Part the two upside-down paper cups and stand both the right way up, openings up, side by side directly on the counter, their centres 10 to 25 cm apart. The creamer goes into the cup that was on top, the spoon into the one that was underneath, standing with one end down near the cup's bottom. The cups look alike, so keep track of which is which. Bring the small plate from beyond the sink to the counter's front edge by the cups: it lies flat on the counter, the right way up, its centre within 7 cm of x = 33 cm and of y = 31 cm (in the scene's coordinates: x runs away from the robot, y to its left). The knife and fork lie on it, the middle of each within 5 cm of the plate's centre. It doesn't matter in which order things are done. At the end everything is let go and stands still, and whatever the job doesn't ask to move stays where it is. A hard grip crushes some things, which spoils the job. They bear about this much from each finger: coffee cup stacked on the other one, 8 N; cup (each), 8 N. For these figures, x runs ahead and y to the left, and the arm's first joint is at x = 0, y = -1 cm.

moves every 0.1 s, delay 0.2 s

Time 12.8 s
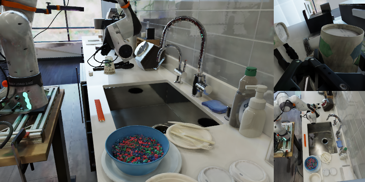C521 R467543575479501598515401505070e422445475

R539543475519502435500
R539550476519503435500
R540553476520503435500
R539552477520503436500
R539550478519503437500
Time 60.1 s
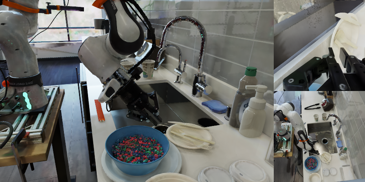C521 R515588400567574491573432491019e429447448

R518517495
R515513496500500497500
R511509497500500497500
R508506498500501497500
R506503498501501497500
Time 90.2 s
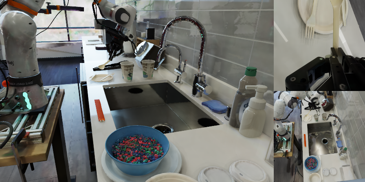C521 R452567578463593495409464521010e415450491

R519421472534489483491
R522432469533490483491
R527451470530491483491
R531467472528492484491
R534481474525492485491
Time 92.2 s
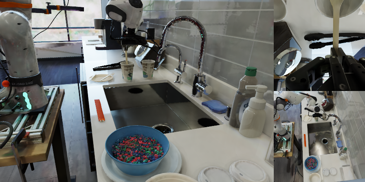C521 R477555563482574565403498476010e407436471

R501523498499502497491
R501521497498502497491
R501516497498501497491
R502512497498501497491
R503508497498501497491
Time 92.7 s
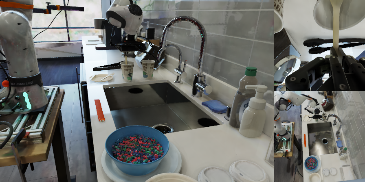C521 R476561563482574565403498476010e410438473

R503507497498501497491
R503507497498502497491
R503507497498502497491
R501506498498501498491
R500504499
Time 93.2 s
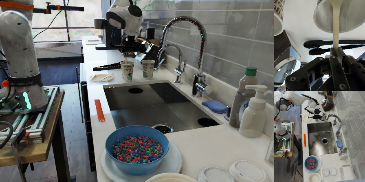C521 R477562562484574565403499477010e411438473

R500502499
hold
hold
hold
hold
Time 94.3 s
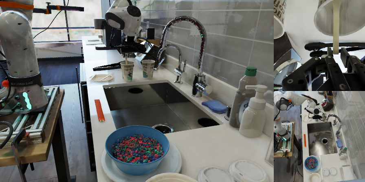C521 R477563562485575564403500477021e411438473

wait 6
R501495497
R501491495
R502481489
R503472483
R501470483
R497471484
R493479489
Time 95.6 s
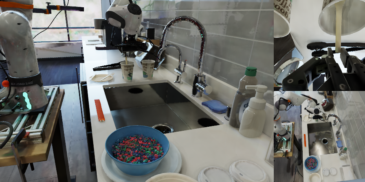C521 R480558559487576564403503477021e409437472

R491487493500500503500
R491492496500499503500
R491495497500499504500
R492495498500499504500
R493495498500500503500
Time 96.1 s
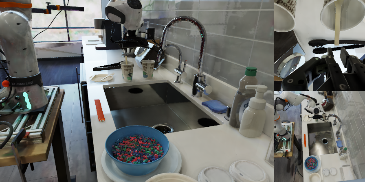C521 R479555557487575564403503477021e406435470

R495495498
R497495498
R498496499
R499498500
hold
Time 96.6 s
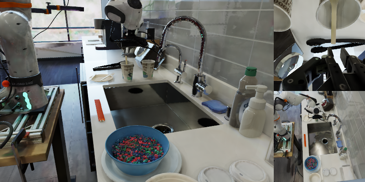C521 R478554556485575564403501477021e405435469

hold
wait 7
R493500501496501501500
R486499501493502502500
R466499501485505504500
R449499500478507506500
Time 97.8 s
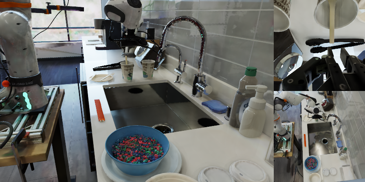C521 R477554556484577562403498477021e403434469

R436505499472509506500
R430511499470511505500
R431520498470512504500
R434528497471512504500
R439532496473511504500
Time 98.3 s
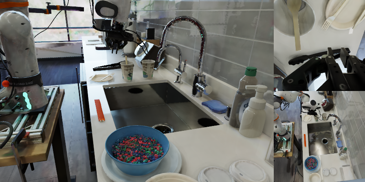C521 R454557556478592534402481489021e396432469

R443534498474511505500
R456528500480509505500
R468522502485507505500
R484513503492504503500
R495506504496502502500
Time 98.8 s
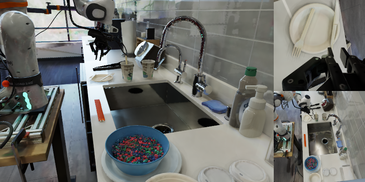C521 R431569554476597505403475508021e393432473

R500501506
R501499507
R501499508
R501499508
R500500507
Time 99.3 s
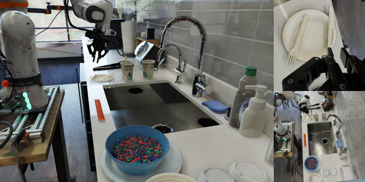C521 R430570554475597503404475510021e395433474

R500501505
R500501503
hold
hold
hold
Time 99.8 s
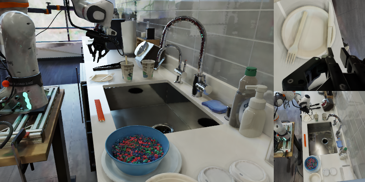C521 R430570556474597503404474510021e396434475

hold
hold
hold
hold
hold
hold
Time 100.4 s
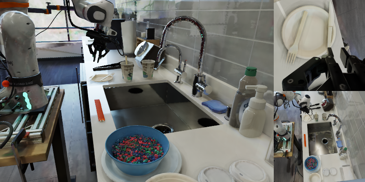C521 R431570556474597503404474510021e396434476

hold
R498502498
R498506498
R495515497
R493524495
R491537494
R490546494
R490547496
R490544497
R492538500
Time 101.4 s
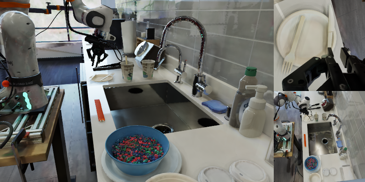C521 R427580553473596502404473511021e400436478

R494532501502499498500
R495526502502498498500
R496522502502498498500
R498517502502498498500
R499514502502498498500
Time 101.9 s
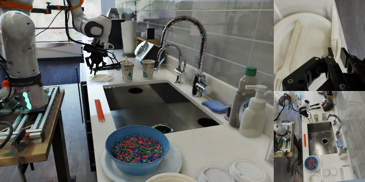C521 R424591552472596501405472511021e405440483

R500510502502498497500
R501508502502498497500
R501506502502499497500
R501506502502499498500
R501506501
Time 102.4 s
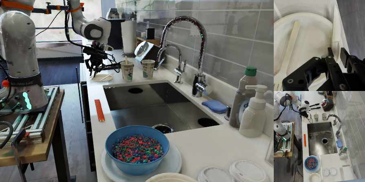C521 R424593553473596501404473511021e407441485

R501506501
R500505500
R500504499
R500502498
hold
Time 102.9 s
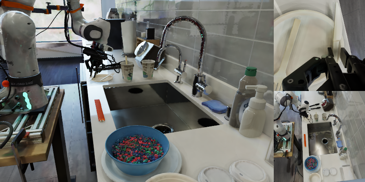C521 R424594553474597502404474510021e407441485

hold
hold
hold
hold
hold
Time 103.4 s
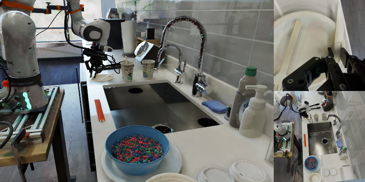C521 R424594553474597503404474510021e407441486

hold
hold
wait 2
R500498500500500500479
R500498500500500500479
R500498500500500500482
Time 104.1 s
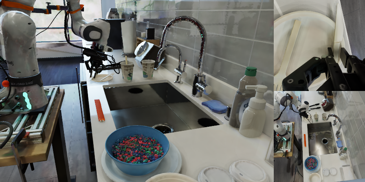C521 R424594553474597503404474510018e407441486

R500499500500500500490
R500499499500500500490
R500500499500500500490
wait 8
R500496500
R500493500
R505489501
R509486502
R515489503
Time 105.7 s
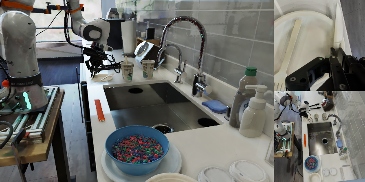C521 R425593553475597504404475510010e406441485

R521492504
R523497505
R525501506
R519507505498499502490
R513513505498498502490
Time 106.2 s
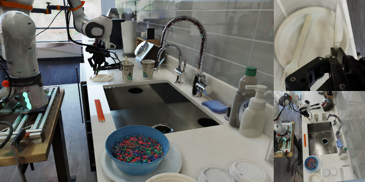C521 R431589554476597505404476510010e406440484

R507517504497498502490
R504518504497498502490
R504515504498499502490
R504512505
R505509505
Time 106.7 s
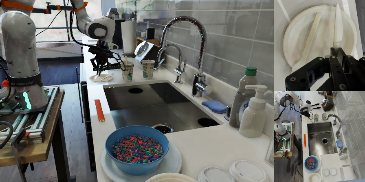C521 R433592554475597504404475510010e408441485

R505507505
R505507505
R505507505
R504507504
R503506502
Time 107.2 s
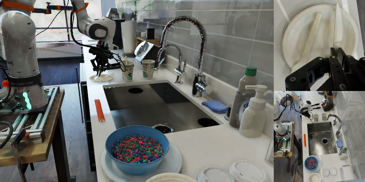C521 R433592555475597504404475509010e409442486

R501503501
hold
R499498500
R498498499
R498498499
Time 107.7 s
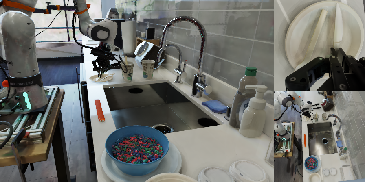C521 R435594556475597503404474509010e411444487

R498498499
R498498499
R499498499
R499498499
R499498499
R499498499
R499498499500500500514
R499498499500500500511
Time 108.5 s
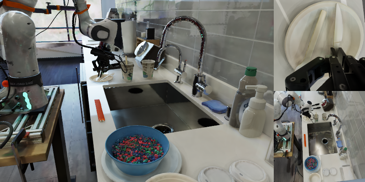C521 R434594556474597503404474510010e411444487

R499498499500500500511
hold
hold
hold
hold
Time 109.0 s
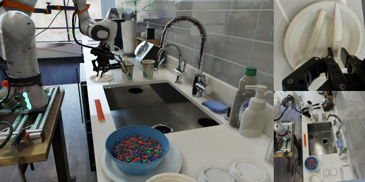C521 R434594556474597503404474510022e411444487

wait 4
R500496500
R500491501
R501478501500500498540
R501467501500500497540
R505452502499500490540
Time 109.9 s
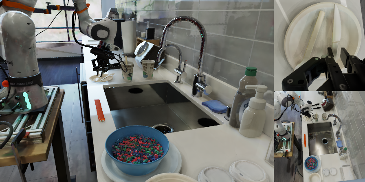C521 R434592556474597503404474510024e408442485

R509442503498500484540
R508441503498500481540
R506444503498500481538
R504458500498500486529
R504471499499500490521
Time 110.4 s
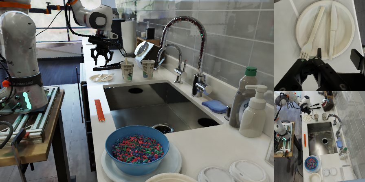C521 R438572558493600501401493510072e398435478

R503486498499500494512
R503496499
R502501500
R501502502
R501501503
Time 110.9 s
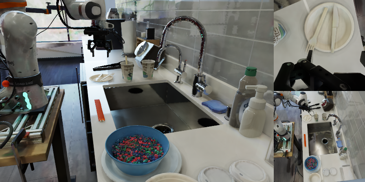C521 R438566557500600500401500511089e391432473

R501501503
R501501504
R501501503
R501501503
R502501503
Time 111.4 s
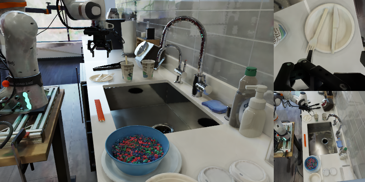C521 R438566557500600500401501510089e391432473

R502501503
R502501503
R501501503
R501501503
R501501503
R501501502
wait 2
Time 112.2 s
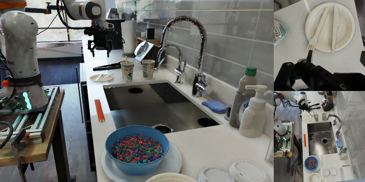C521 R438566558500600500401500510089e392432473

hold
hold
hold
hold
hold
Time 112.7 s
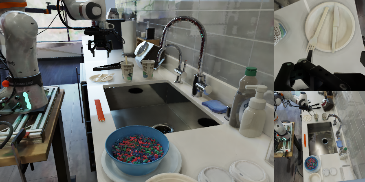C521 R439566558500600500401500510089e392432474

hold
hold
hold
hold
hold
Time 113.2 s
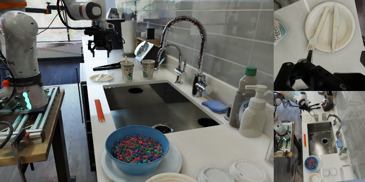C521 R439566558500600500401500510089e392432474

hold
hold
hold
hold
hold
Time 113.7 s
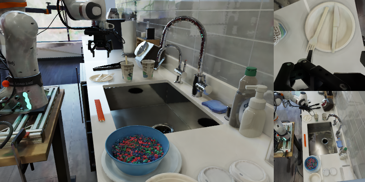C521 R439566558500600500401500510089e392432474

done
